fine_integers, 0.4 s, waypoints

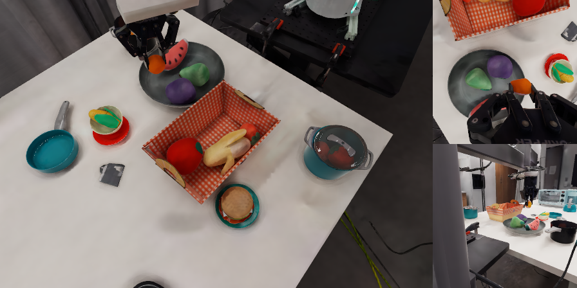R 543 -242 144, 14 6 -99, 90 -43 10, 36. Camera 811 119 550, -37 -26 -89, -56 83 0
54280,-24184,14357,26298,16632,2378,3626

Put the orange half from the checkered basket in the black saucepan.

45504,-39892,14159,27275,15437,391,6
